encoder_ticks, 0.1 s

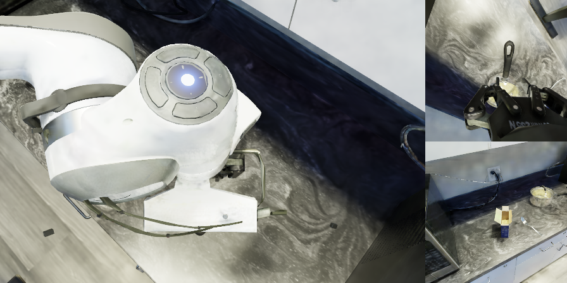R joints -13 37 -12 -86 20 125 -74, 686 -245 179, 13 11 -99, -64 77 1, 60. Camera 534 -402 722, 36 29 -89, 65 -76 1
1904,2465,1911,1068,2272,3472,1209,60

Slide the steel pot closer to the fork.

1905,2476,1913,1069,2273,3483,1209,60
